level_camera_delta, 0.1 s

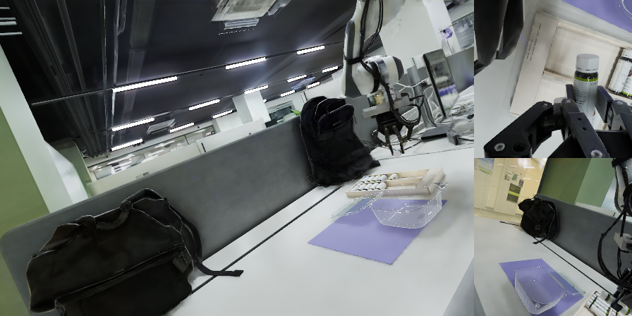R 530 237 845, -12 99 -9, -78 -4 62, 23. Camera 377, -2 5 100, 93 38 0

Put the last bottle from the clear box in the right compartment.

R512518542496519500477
